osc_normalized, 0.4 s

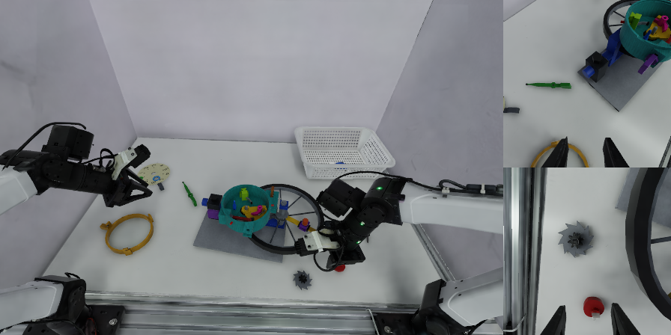R 139 -192 93, 2 21 -98, 99 16 5, 40. L 247 282 211, 44 -60 -67, -81 -59 -1, 25. Camera -174 11 666, 75 0 -66, 2 -100 2

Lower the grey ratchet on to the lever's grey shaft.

[-0.040, 0.069, -0.084, 0.056, 0.037, -0.078, 0.18, 0.000, 0.000, 0.000, 0.000, 0.000, 0.000, 0.50]
